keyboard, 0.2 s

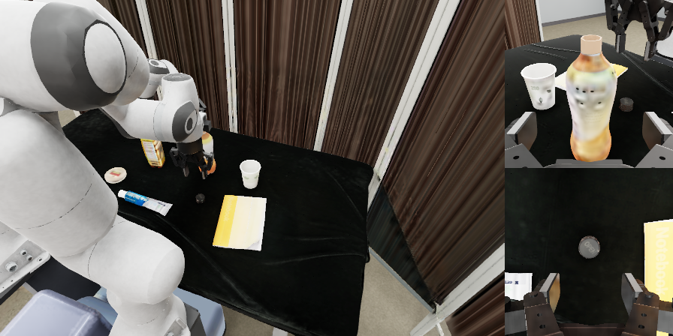R -186 648 673, 0 100 0, 98 0 -19, 51. L -229 622 927, 47 30 -83, -87 0 -49, 85. Camera 792, 0 68 73, 100 0 0

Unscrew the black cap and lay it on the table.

-
